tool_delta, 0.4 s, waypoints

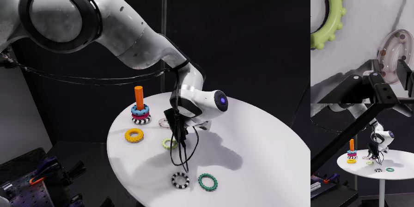R 77 475 643, -37 71 60, -37 -71 60, 28. Camera 501, 0 48 88, 100 1 0

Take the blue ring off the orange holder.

R514530449497501499501
